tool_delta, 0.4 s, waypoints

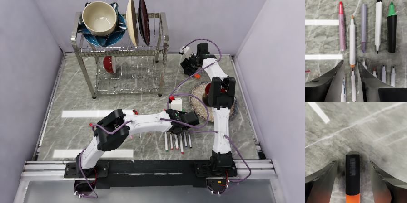R 244 932 786, -42 74 52, 62 -18 76, 59. L 115 890 389, -1 77 64, 100 -1 1, 25. Camera 956, 2 87 50, 100 -2 0

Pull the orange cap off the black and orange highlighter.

R495498503501498500460 L500500500500500500499
